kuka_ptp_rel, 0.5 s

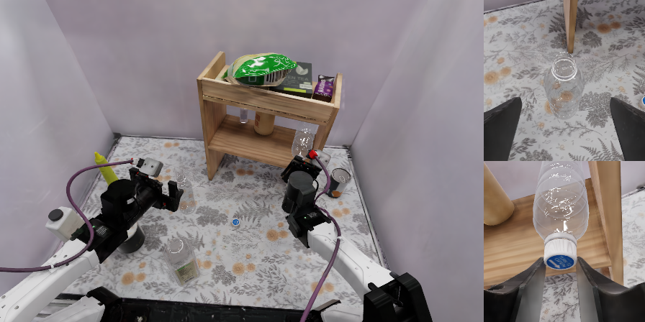R joints 25 75 47 26 40 19, 410 -225 273, 96 -26 -2, -26 -92 -29, 29. L joints -24 55 41 -2 -4 -1, 323 175 238, 91 -32 -26, -33 -94 0, 84. Camera -110 -50 866, 66 1 -75, 4 -100 3

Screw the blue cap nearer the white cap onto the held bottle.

R: PTP_REL {A1 -0.80, A2 1.18, A3 -0.22, A4 0.26, A5 -0.57, A6 0.22}
R: GRIP(0.0)
L: PTP_REL {A1 -0.03, A2 0.07, A3 0.03, A4 0.08, A5 -0.06, A6 0.01}
L: GRIP(84.7)
